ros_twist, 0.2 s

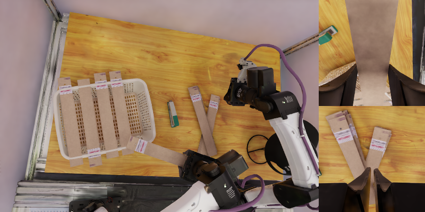R 429 -215 163, 39 -1 -92, -1 -100 1, 4. L 189 -16 181, -1 -13 -99, -93 37 -4, 43. Camera 302 198 827, 13 -19 -97, -2 -98 19

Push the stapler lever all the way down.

right_twist: {linear: {x: 0.000, y: 0.000, z: 0.000}, angular: {x: 0.00, y: 0.00, z: 0.00}}
right_gripper: {position: 0.004}
left_twist: {linear: {x: -0.079, y: -0.046, z: -0.020}, angular: {x: 0.03, y: 0.06, z: -0.71}}
left_gripper: {position: 0.000}
